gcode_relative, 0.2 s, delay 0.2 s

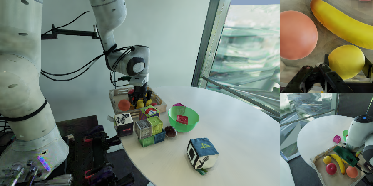R 448 180 36, 0 0 -100, 99 11 0, 57. Camera 189 -449 493, 33 82 -47, 93 -36 4

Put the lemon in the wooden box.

G91 G1 X0.0 Y0.0 Z0.0 A0.0 B0.0 C0.0 S71.6
